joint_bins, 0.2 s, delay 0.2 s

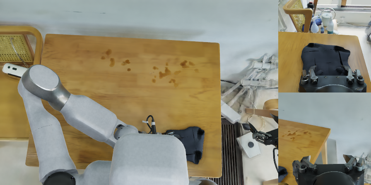R joints -132 53 109 123 51 -33 -52, 296 -442 181, 75 32 -58, 38 -92 -1, 88. L joints 153 68 -88 -131 -85 14 -28, 203 -178 22, 5 -73 -68, -100 -8 1, 64. Camera -22 -18 1414, 30 2 -95, 5 -100 0

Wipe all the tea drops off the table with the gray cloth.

128 128 128 128 128 128 128 255 125 135 123 143 122 129 138 166
